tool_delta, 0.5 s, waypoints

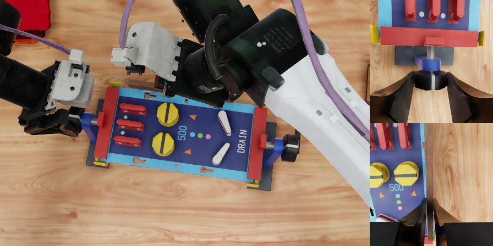R 8 594 199, -48 87 11, 16 -4 99, 9. L -183 645 169, 68 70 -19, -13 -13 -98, 46. Camera 755, 0 97 24, 100 0 0

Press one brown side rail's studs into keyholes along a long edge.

R504498501501502497491 L500500500500500500454
